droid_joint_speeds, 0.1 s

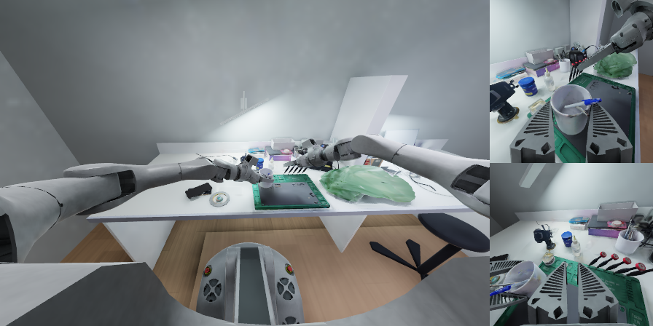R joints -30 -64 -56 -89 81 -40 5, 470 -240 153, 67 41 -62, 41 -90 -16, 27. L joints 21 39 85 -92 -70 19 3, 413 -103 112, 55 -68 -50, -78 -63 -1, 93. Base. Camera -236 28 577, 87 -1 -50, -2 -100 0

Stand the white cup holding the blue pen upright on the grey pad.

[-0.17, 0.03, 0.15, -0.04, 0.45, 0.13, -0.56, 0.79, 0.05, -0.24, -0.02, -0.05, -0.08, 0.10, 0.50, 0.45, 0.000, 0.000, 0.00]
